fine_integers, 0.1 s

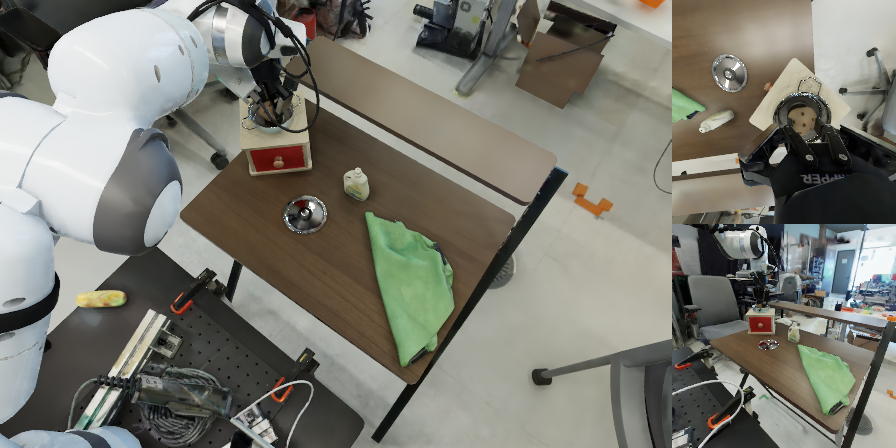R 689 281 143, 0 0 -100, 8 100 0, 42. Camera 265 -275 915, 35 30 -89, 65 -76 0
68858,28089,14291,1179,31353,7,4231

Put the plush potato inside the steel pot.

68609,27937,14382,1168,31392,-31,804
